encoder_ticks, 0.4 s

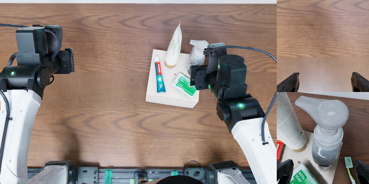R joints 10 64 48 -22 -1 0, 345 -193 223, 78 13 -61, 17 -99 0, 72. L joints 0 75 72 -46 2 1, 358 251 253, 64 -1 -77, 0 -100 1, 60. Camera 19 13 895, 33 0 -94, 1 -100 0
2162,2773,2594,1802,2042,2049,72,2046,2901,2867,1520,2066,2054,60

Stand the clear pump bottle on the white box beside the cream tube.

2159,2662,2637,1673,2048,2045,73,2046,2901,2867,1520,2066,2054,60
